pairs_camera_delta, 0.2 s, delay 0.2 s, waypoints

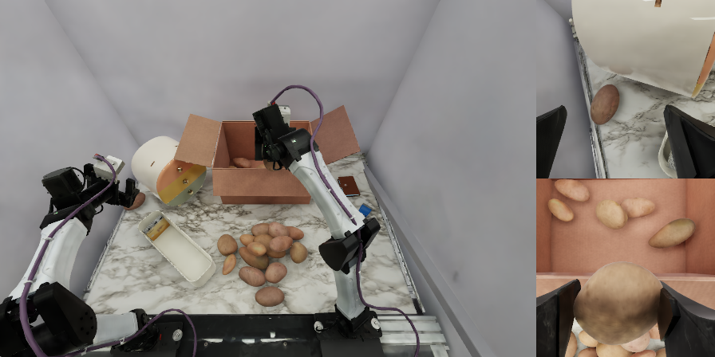R 19 -83 731, -2 -24 97, 100 1 3, 69. L -493 23 755, 10 -46 88, 93 37 8, 92. Camera 851, 0 -62 -78

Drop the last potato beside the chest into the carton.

R: position x=-3 y=-21 z=-13 rotation rx=+3.8 ry=-3.0 rz=+0.7 grip=-41 | L: position x=-27 y=+31 z=+64 rotation rx=-0.1 ry=+2.5 rz=+2.5 grip=-1
